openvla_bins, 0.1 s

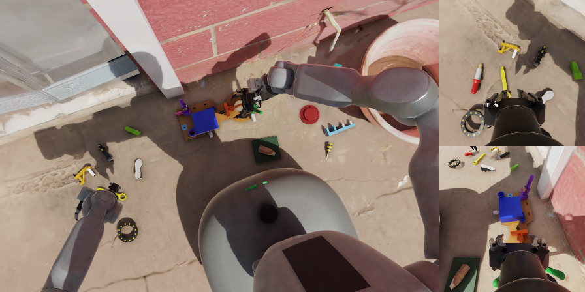R 56 -149 1075, -49 22 85, -19 -97 14, 69. L -420 180 1056, -25 1 97, 44 -89 12, 29. Camera 1142, 0 -5 -100

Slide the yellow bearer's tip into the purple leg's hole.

128 126 129 132 128 124 195 125 131 128 128 128 123 76
